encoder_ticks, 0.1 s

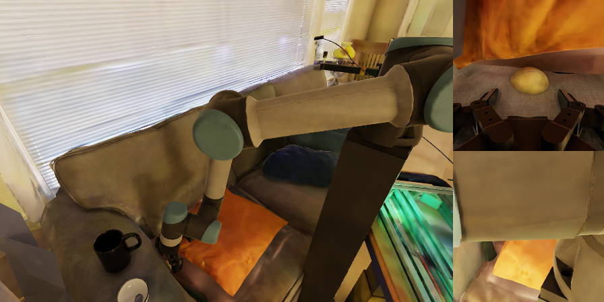R joints -147 16 64 -182 -86 123, 444 469 56, 14 18 -97, -99 0 -14, 78. Camera -75 672 907, 59 -60 -55, -72 -70 0
374,2231,2774,-25,1071,3443,78

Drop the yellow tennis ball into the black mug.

377,2259,2731,-8,1070,3444,78
